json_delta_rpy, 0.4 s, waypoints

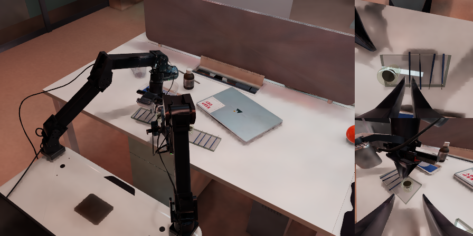R 358 29 48, 63 72 -28, 75 -66 0, 58. L 398 111 33, -23 -3 -97, -13 99 0, 14. Camera -508 -617 940, 65 43 -63, 56 -83 0

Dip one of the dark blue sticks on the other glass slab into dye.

{"right": {"position": {"x": -0.1, "y": 0.0, "z": -0.3}, "rotation": {"roll": -0.1, "pitch": 0.1, "yaw": 0.1}}, "left": {"position": {"x": -2.9, "y": -0.5, "z": -16.6}, "rotation": {"roll": -0.4, "pitch": 1.3, "yaw": -0.1}, "grip": 0.13}}
